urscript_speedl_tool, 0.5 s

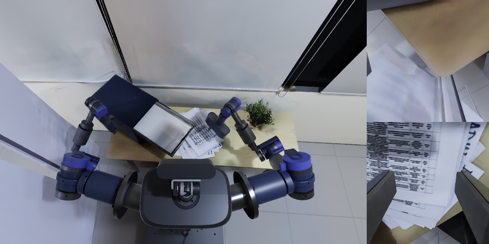R 179 1247 557, -11 99 7, 65 12 -75, 46. L -473 1207 575, -1 100 1, 73 1 -68, 90. Camera 1420, -1 89 45, 100 1 0

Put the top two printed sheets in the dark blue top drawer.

speedl(in_tool([0.112, 0.095, 0.126, -0.18, 0.09, 0.17]), a=5) # right
rq_move(124) # right
speedl(in_tool([0.000, 0.000, 0.000, 0.00, 0.00, 0.00]), a=5) # left
rq_move(1) # left
